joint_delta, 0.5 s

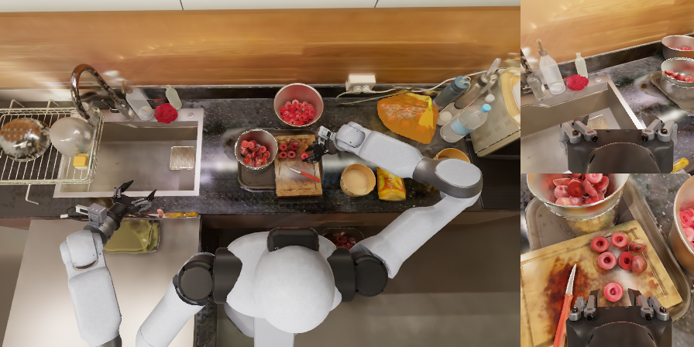R joints -138 -39 83 98 65 -31 -31, 480 -151 50, 14 40 -91, 94 -33 0, 48. L joints 134 -52 -112 -122 -51 33 49, 300 460 245, 76 -29 -58, -37 -93 -2, 90. Camera 14 58 1235, 31 -1 -95, -2 -100 0

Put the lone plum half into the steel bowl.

R527481458498530519510483
